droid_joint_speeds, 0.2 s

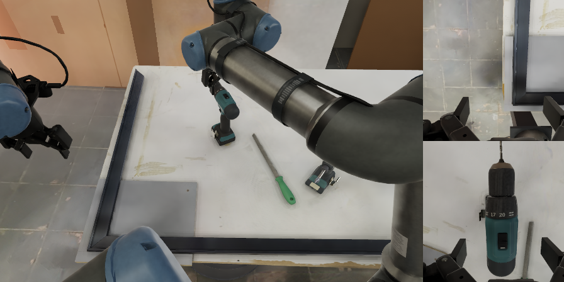R joints -54 -117 -71 -82 90 11, 630 -16 232, 0 0 -100, 41 -91 0, 87. L joints -49 -69 -115 -86 90 40, 339 426 280, 0 -1 -100, 0 -100 1, 87. Camera -49 21 867, 60 1 -80, 1 -100 0

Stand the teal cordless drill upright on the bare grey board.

[0.00, -0.01, -0.10, 0.11, 0.00, -0.01, 0.01, 0.00, 0.00, 0.00, 0.00, 0.00, 0.00, 0.00]
